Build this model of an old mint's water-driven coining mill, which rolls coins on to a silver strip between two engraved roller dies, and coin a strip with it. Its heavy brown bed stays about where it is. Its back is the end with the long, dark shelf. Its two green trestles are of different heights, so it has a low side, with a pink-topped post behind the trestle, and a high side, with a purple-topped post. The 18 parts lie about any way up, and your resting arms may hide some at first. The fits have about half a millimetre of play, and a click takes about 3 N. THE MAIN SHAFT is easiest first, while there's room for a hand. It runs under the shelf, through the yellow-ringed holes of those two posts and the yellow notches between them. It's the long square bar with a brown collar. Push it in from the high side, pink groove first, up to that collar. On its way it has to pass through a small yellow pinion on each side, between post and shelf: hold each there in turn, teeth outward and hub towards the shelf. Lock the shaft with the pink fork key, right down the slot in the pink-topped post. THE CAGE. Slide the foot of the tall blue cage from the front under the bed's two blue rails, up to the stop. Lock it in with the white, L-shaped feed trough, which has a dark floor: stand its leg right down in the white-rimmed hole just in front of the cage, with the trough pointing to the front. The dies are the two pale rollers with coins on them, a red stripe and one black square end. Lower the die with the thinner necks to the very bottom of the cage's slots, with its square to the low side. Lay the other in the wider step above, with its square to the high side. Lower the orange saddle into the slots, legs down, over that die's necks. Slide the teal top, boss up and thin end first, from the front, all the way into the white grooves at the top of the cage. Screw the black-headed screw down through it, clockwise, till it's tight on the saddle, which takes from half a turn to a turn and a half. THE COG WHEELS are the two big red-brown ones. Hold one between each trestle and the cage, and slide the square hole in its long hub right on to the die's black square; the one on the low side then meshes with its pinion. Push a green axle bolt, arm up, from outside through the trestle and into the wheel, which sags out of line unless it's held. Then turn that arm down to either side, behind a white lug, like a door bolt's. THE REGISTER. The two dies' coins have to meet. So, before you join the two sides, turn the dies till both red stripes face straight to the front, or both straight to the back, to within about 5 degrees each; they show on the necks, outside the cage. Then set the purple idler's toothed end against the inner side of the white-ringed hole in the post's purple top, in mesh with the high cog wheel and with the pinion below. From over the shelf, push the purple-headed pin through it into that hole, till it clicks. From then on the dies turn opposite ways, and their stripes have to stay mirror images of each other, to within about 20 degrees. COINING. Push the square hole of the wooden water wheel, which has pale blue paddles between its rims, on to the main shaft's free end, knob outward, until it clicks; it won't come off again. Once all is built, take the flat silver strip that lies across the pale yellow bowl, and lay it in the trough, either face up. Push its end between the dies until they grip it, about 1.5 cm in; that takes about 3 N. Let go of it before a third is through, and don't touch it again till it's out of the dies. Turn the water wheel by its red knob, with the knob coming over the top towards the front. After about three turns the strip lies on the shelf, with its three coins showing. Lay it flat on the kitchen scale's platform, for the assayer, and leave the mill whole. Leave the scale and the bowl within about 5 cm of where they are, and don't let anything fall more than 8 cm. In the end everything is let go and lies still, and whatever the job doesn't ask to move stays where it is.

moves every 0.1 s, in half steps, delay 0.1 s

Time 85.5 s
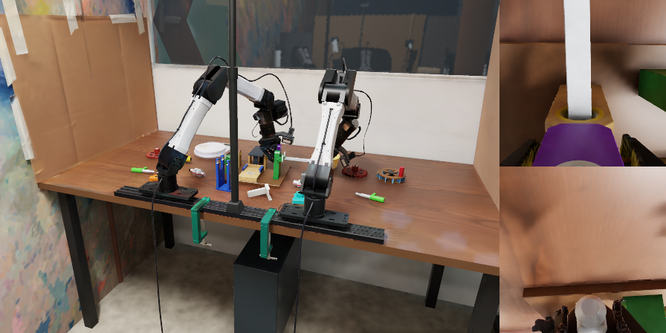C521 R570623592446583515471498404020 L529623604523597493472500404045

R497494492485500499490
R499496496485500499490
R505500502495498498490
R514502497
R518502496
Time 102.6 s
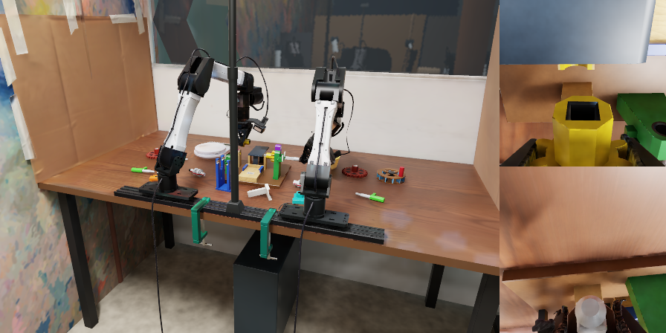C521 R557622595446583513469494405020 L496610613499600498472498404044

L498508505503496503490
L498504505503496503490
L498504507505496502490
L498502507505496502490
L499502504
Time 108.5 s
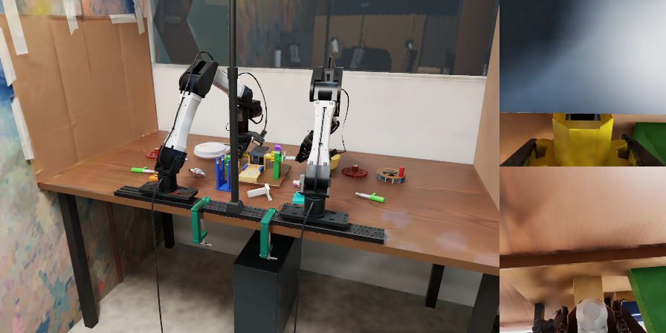C521 R553621597446583514471498404020 L495623614498600500473499404044

R486506497501504502490
R482506498484504508490
R478506499474504511490
R479506506477502513490
R476508509485500512490
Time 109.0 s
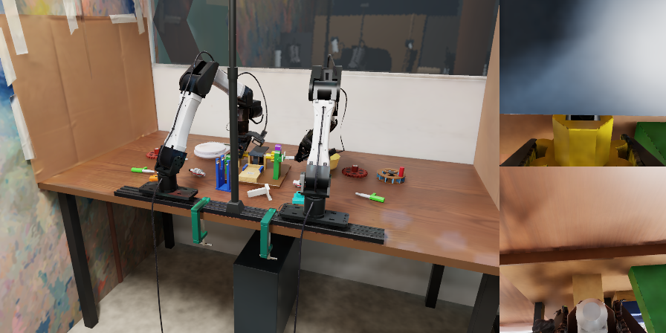C521 R552621597447584513470496405020 L495623614497600500473499404044

R474508510503500508490
R472508512516500503490
R469508509518500502490
R476504504515502501490
R481504500499502504490
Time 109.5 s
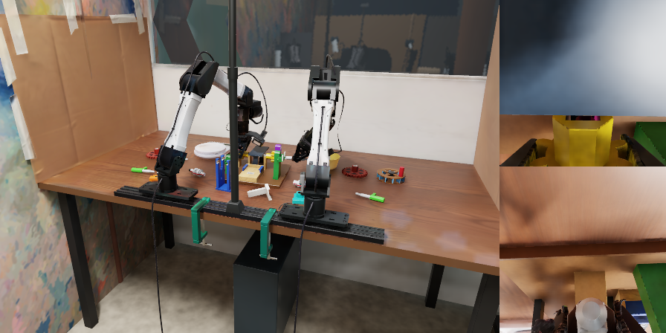C521 R550621598447583517471501404020 L495623614497600500473499404044

R482504498486502509490
R483504500477502513490
R483506506475500513490
R482506509489498510490
R483506511504498505490
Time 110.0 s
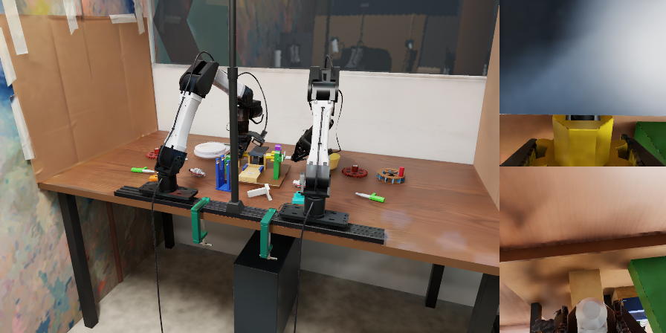C521 R549621598446583511469492405020 L495623614497600500473499404044

R480506509516498503490
R479506506523500500490
R484502502515500501490
R485504499501502504490
R485504499486502509490
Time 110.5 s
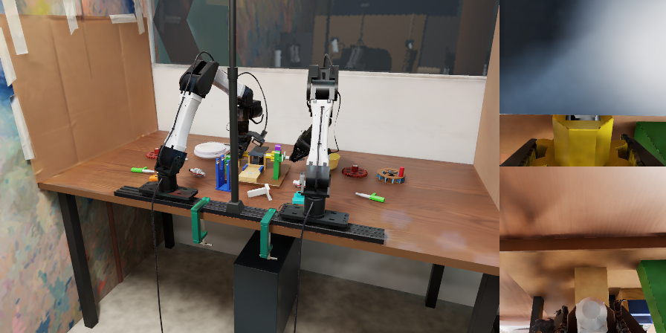C521 R547621599447583518471502404020 L495623614497600500473499404044

R483504500475502513490
R485504505486500509490
R484504510502498506490
R484504508506500504490
R484506504502500506490
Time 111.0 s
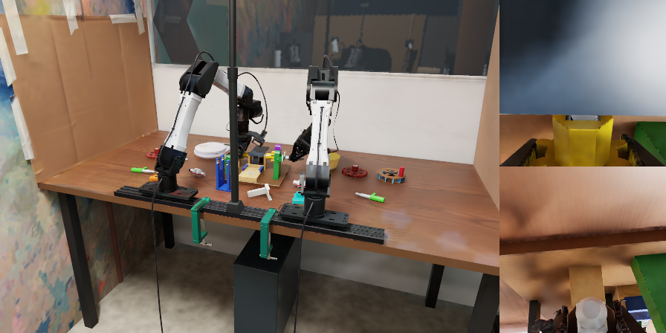C521 R547621598446583513470495405020 L495623614497600500473499404044

R487504500500500506490
R487504500500500506490
R488504502500500506490
R487504500
R487504500
R487502500
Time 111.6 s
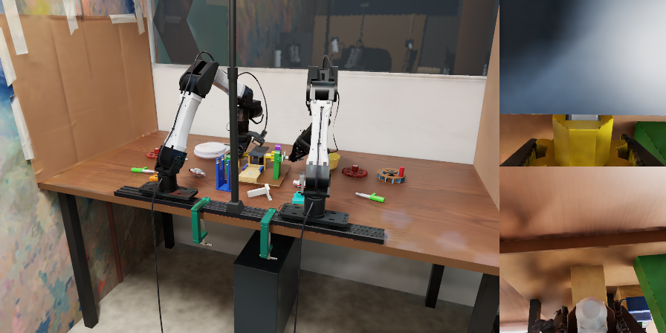C521 R546621599446583513470496405020 L495623614497600500473499404044

R487502500
R487502500
R487502500
R487502500
R487502500
R491502499488500509490 L500500500
R492504496475502513490 L501500497
R489502504487500511490
R486504507505498507490
R485504505520498501490
R488502502530500495490
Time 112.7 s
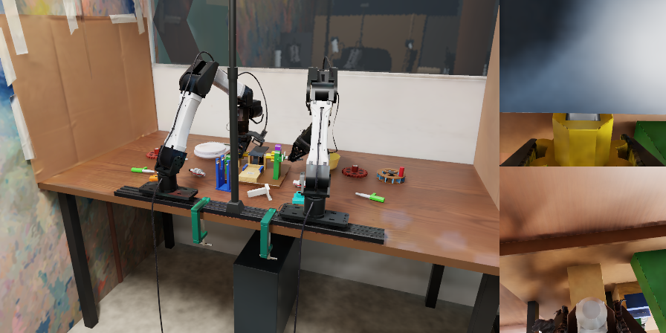C521 R545622599444582511470493405020 L495623614497600500473500404044

R496500499518500496490 L501504497
R495498498504500499490 L501504497
R497500497483498506490 L501504497
R497498497469498509490 L501504497
R495502504472498510490 L501504497
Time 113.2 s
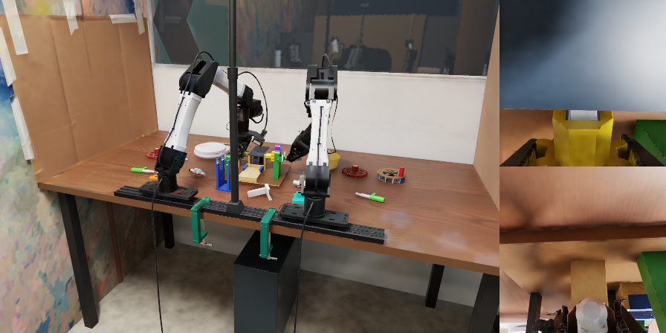C521 R544621599445582516469498405020 L495623614497600501473500404044

R493502505482498509490 L501504497
R494502506505498502490 L501504497
R492502507522498496490 L501504497
R491502503526500495490 L501504497
R496500501523500492490 L499504498
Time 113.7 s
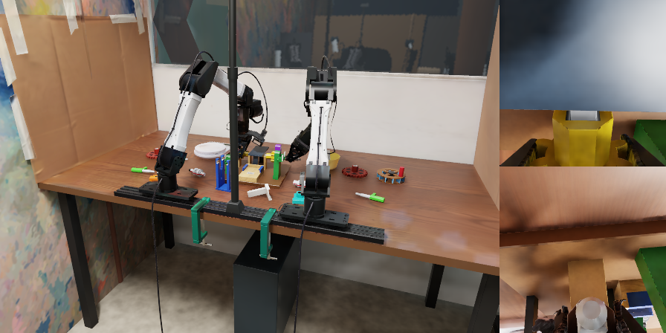C521 R544622599444582515470497405020 L495623614497600501473500404044

R493500498500500500490 L499504498
R490500497483500506490 L501504497
R490498502483498506490 L499504498
R491502505489498506490 L499504498
R491502505495498504490
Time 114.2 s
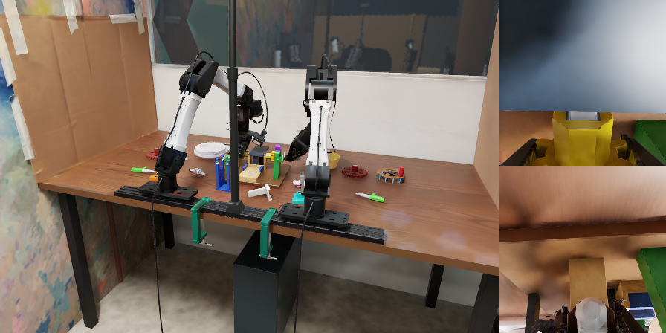C521 R544621599446582516469498405020 L495623614497600501473500404044

R491502505496498506490
R491502505496498506490
R491502505496498506490
R491502503498498505490
R491502503498498505490
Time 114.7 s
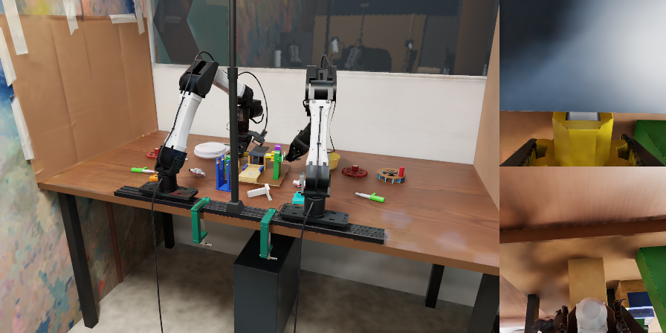C521 R544621599445582515469497405020 L495623614497600501473500404044

R492502503
R492502503
R492502503
R494500500
hold
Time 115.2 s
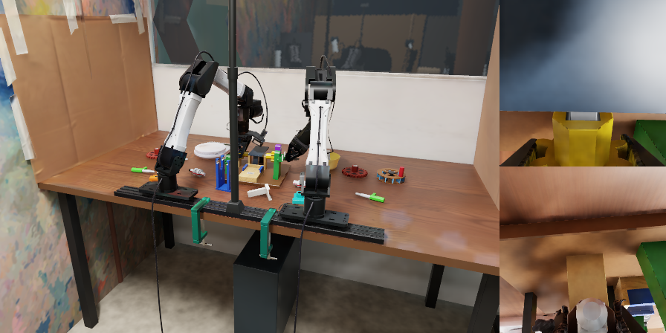C521 R542621600444581514470495405020 L495623614497600501473500404044

R506502498
R506502498
R506502498
R506502498
R506502498
R506502498
R506502498
R506502498
R504502499 L499502498500500500517
L499502498500500500517
L499502498500500500514
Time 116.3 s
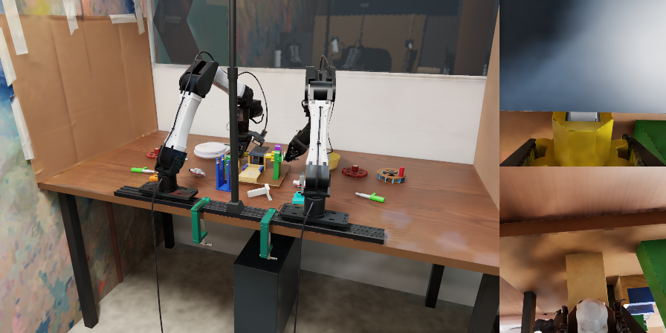C521 R542621600443581514470495405020 L495623614496600500473499404052

L505498502
L505496502
L505496502
L508476504
L508454504
L511428507
L513408508505502496500
R494500500495498504490 L499400509509492490500
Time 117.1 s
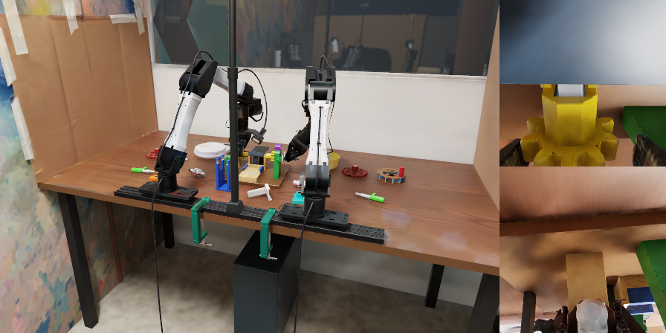C521 R542621600443581514470495405020 L493619613494600497474496404059

R484500502490498508490 L484396510512482487500
R481496507498498507490 L449410506517462481500
R479494507506498504490 L427426505522444473500
R479496506511500502490 L397458491521424471500
R479498507516500498490 L381486481516412469500
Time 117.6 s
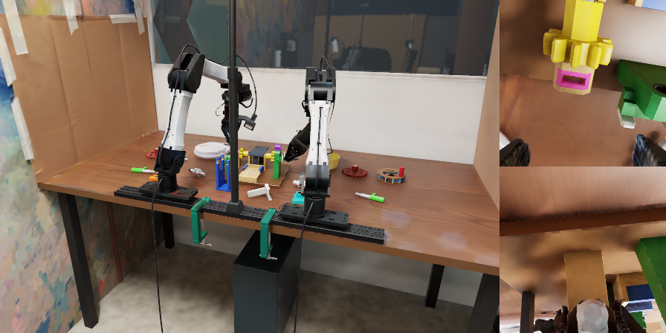C521 R541621600441580513471494405020 L483607614501600505492505400059

R479500507512500498490 L376504475514404467492
R477500508504500499490 L380506475514402467492
R479500506494500500490 L387506475514402467492
R478498504486500503490 L391504480516402467500
R486498507491500499490 L393506481517404466495
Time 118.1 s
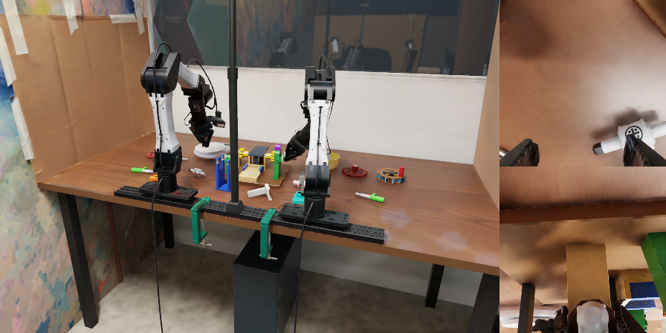C521 R539621600440579516471497404020 L455610611510597522554513417048

R491500510501500497490 L396508482520404467500
R492498507504500494490 L396512484520404467500
R491498505 L397516486520406467500
R493500505 L409530497521416469500
R492500503 L424542506520428472500
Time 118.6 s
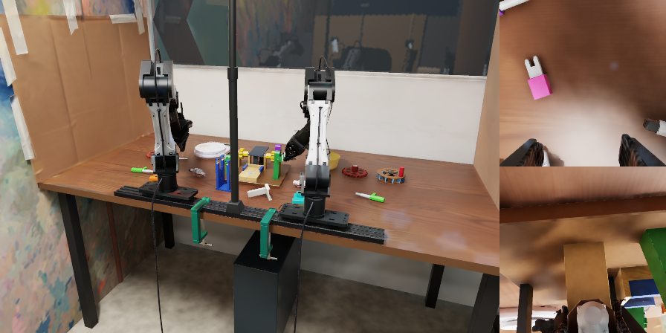C521 R539621601440578514471495404020 L429615609504591542595510469045

R493500505 L456550514513454478500
R492500503 L483556517504474482500
R495500504 L502538510500488487500
R494500502 L505516502500494489500
R494500502 L505498502504496492500
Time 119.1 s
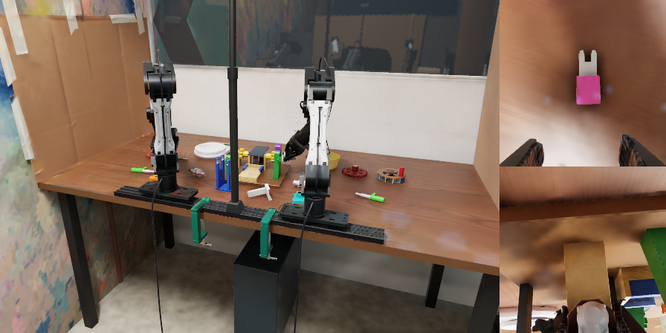C521 R539621601440578514471495404020 L420625612500588548600503495045

R495500504 L506494504504496494500
R494500502 L507496502502498495500
R495500504 L507496502
R494500502 L505496502
R494500502 L504496501
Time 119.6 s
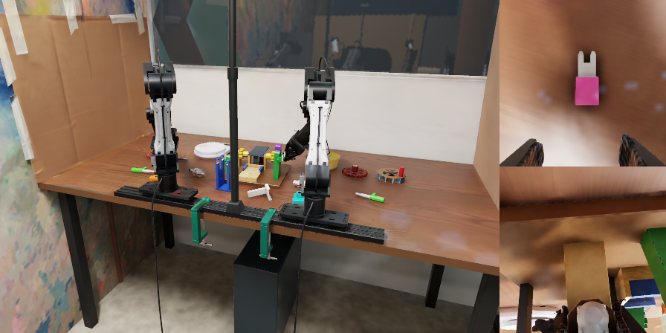C521 R539621601440578515471495405020 L420625612501587549600501496045

R494500502 L503496501
R494500502 L501496502
R494500502 L501496502
R494500502 L501496502
R494500502 L501496502
R494500502 L498496501
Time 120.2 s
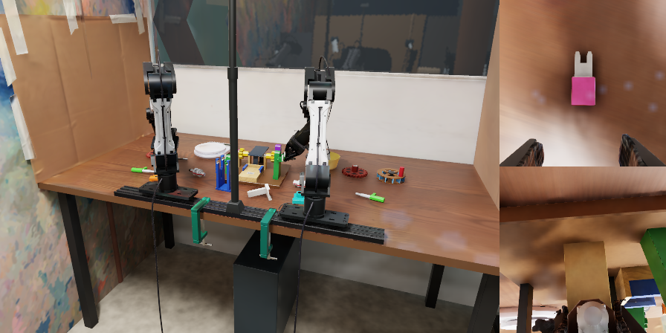C521 R539621601440578515471495405020 L421625612502587549600500496045

R495500504
R495500504
R495498504
R495500504
R495500504 L502518512498500501500
R494500502 L506532521496502501500
R494500502 L509542518491502499500
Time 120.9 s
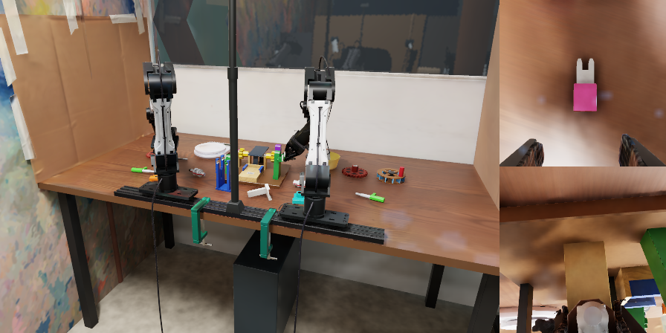C521 R539621601440578515471495405020 L420625614502586551600500496045

R494500502 L507544512489500500500
R494500502 L502534516
R495500504 L500530519
R495500504 L499526515
R494500502 L500522511
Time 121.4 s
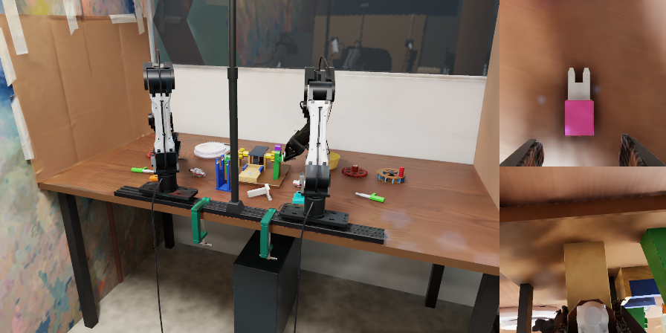C521 R539621601440578515471495405020 L422632616503587548600499495045

R495500504 L498520511
R494500502 L497520514
R494500502 L497520514
R495500504 L497516514
R494500502 L498510511
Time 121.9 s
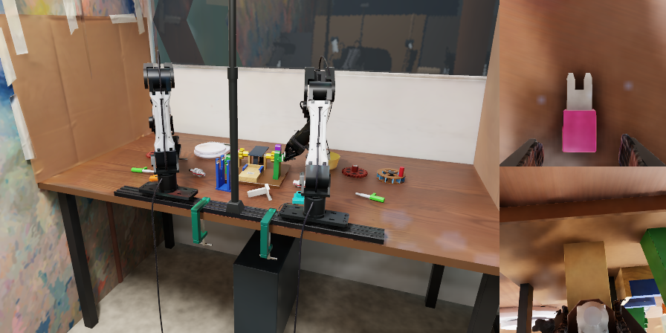C521 R539621601440578515471495405020 L421636618503588548600499496045

R494500502 L498504511
R495500504 L498502511
R495500504 L498502511
R494500502 L498502511
R495500504 L496500512
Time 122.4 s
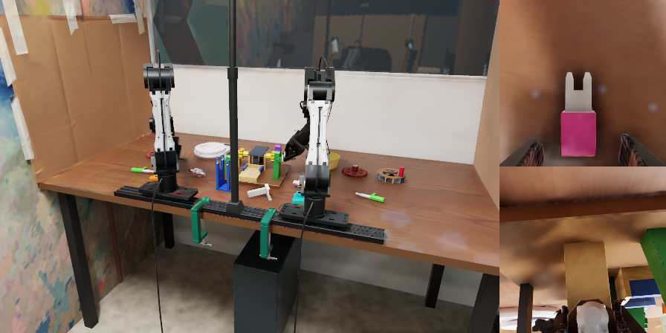C521 R539621601440578515471495405020 L422636618503588547600499496045

R495500504 L496498508
R494500502 L498498505
R494500502
R494500502
R494500502
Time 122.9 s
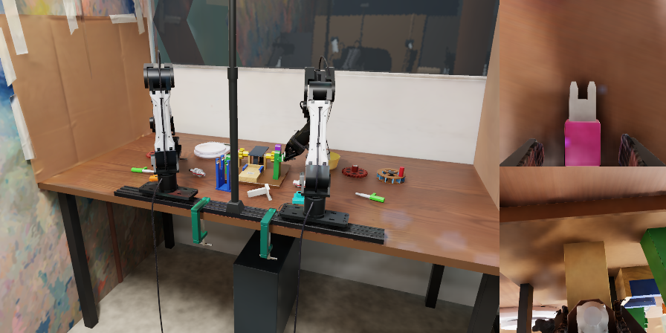C521 R539621601440578515471495405020 L421636619502588547600500496045

R494500502
R494500502
R495500504 L500500500502500499470
R495500504 L500500500502500499470
R494500502 L502502499500500500486
R495498504 L501502496
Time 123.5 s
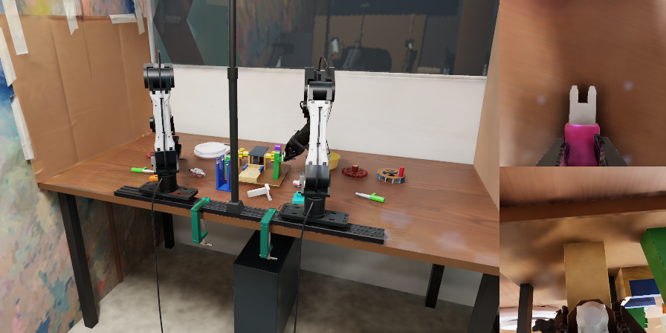C521 R539621601440579515471495405020 L421636620501588548600501496017

R495500504 L501502496
R495500504 L501502497
R495500504 L501502497500500500483
R495500504 L501502497500500500483
R495500504 L501502496500500500484
R494500502 L501502496500500500484
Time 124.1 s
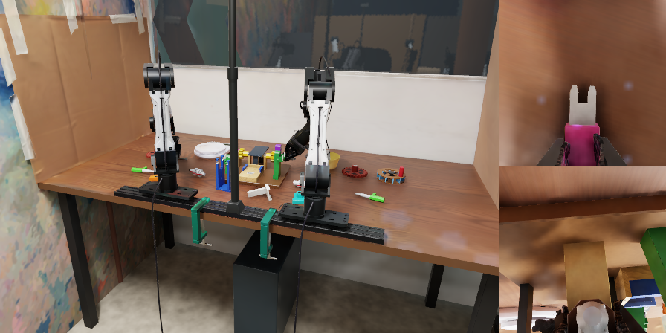C521 R539621601440579515471495405020 L421636620501588548600501496017

R495498504 L501502496500500500484
R494500502 L501504496
R495500504 L501504496
R495500504 L502504493
R494500502 L502504495
R494500502 L501502496
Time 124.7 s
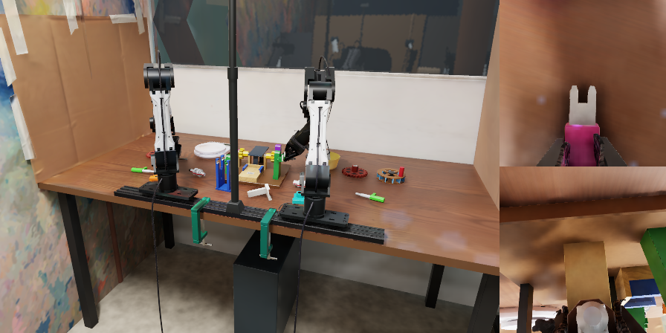C521 R539621601440579515470495405020 L421636620501588548600501496017

R494500502 L501502496
R494500502 L501502496
R494500502 L501502496
R495500504
R494500502
R494500502
R494500502
R495500504
R499500503501500497490 L503470497
R502500499500500500490 L503440497497500499490
R502500499500500500516 L522402509498494484490
R502500499500500500516 L536370536505486473490
R515482499502502499514 L570366553501474451490
R535468496501504496500 L600382547491464433490
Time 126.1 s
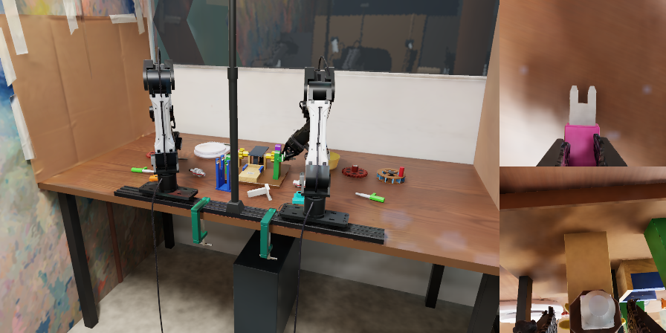C521 R537620601437576515471496404035 L426626613508593536600491501017

R552448492499504492500 L620406537476456422490
R566430493503502490500 L629418532466452417490
R564404494511502483500 L632428529454448419490
R554392491517500477500 L632428525445448420490
R516382479526484465500 L632428525436448428490
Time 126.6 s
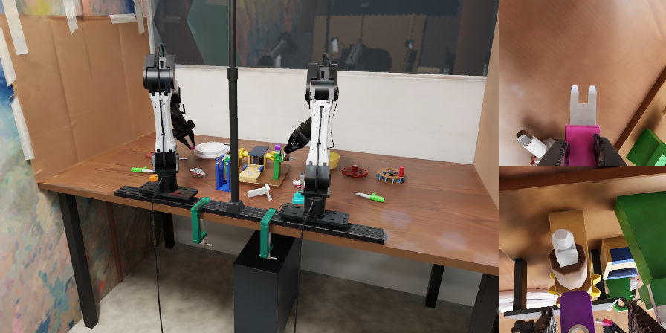C521 R541610597436576513471492405036 L448613614541589519583455533017

R487380469531472455500 L632426523429450432490
R455400459531456444514 L629428521423452439490
R434420452529446439514 L626428520418454444490
R427458450527438435518 L621434518413458453490
R427486450524432432511 L619440519408460459490
